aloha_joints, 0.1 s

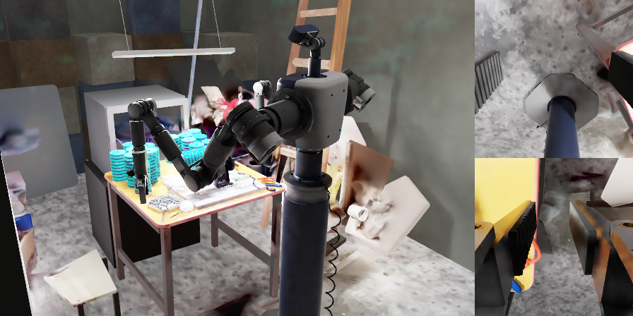R joints -55 67 89 -93 29 135 18, 465 -410 90, -13 6 -99, -23 -97 -2, 26. L joints -129 -105 88 -103 23 144 -31, 452 424 146, -6 2 -100, 66 -75 -5, 75. Camera -710 1447 860, 55 -76 -34, -81 -58 0
[-2.245, -1.828, 1.530, -1.806, 0.402, 2.513, -0.533, 1.00, -0.952, 1.171, 1.561, -1.616, 0.506, 2.355, 0.322, 0.35]

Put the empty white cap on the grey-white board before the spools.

[-2.245, -1.828, 1.530, -1.806, 0.402, 2.513, -0.533, 1.00, -0.839, 1.305, 1.625, -1.279, 0.417, 2.332, 0.493, 0.21]
